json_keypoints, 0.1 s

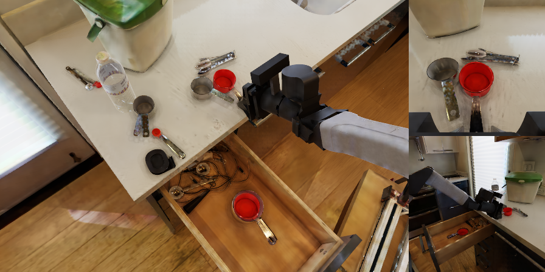R 604 -117 21, 89 0 -46, -1 -100 -1, 38. Camera 370 238 615, 34 -30 -89, -64 -77 1
{"arm": {"points": [497.8, -116.0, 76.3, 604.4, -87.6, 20.9, 603.9, -145.5, 20.5]}}

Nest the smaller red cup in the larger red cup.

{"arm": {"points": [496.1, -111.8, 70.2, 601.6, -82.4, 13.3, 601.6, -140.1, 12.8]}}
